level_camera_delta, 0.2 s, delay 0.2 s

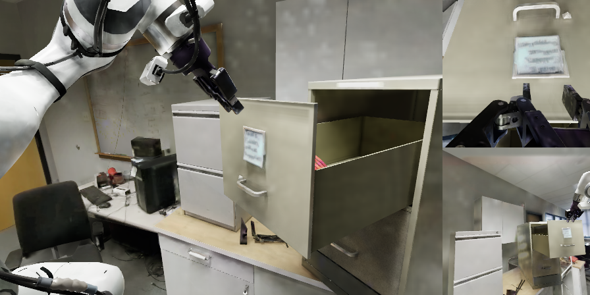R 22 54 536, 58 78 24, -38 0 93, 42. Camera 789, -1 26 97, 100 5 0

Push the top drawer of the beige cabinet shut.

R508525502501489498499
